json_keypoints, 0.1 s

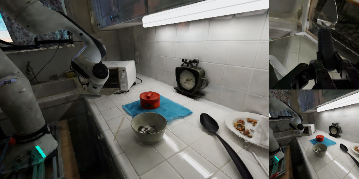R 371 173 115, 13 89 -43, 98 -5 20, 26. Camera 168 -686 395, 46 80 -38, 85 -53 -8
{"arm": {"points": [354.9, 66.3, 167.1, 348.3, 174.3, 110.4, 393.5, 172.1, 119.8]}}

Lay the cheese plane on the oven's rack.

{"arm": {"points": [382.8, 89.0, 160.9, 389.0, 196.3, 106.7, 408.9, 195.4, 110.9]}}
